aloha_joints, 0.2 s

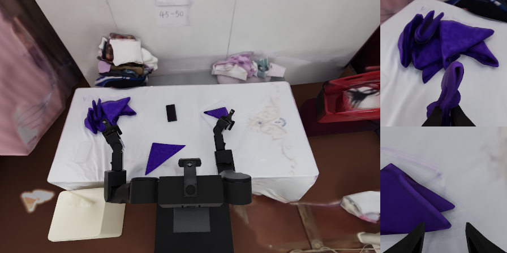R joints -27 0 5 -73 7 -42 61, 552 -288 59, 53 -43 -73, -62 -78 1, 47. L joints 9 -38 8 102 26 28 -63, 452 509 196, 71 39 -58, 48 -87 0, 8. Camera -160 -12 1343, 47 1 -88, -2 -100 -2
[0.164, -0.664, 0.138, 1.776, 0.454, 0.482, -1.092, 0.08, -0.466, 0.002, 0.090, -1.278, 0.129, -0.738, 1.062, 0.47]

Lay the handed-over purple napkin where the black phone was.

[0.181, -0.668, 0.167, 1.714, 0.428, 0.530, -1.090, 0.00, -0.510, 0.006, 0.054, -1.207, 0.120, -0.757, 1.081, 0.49]
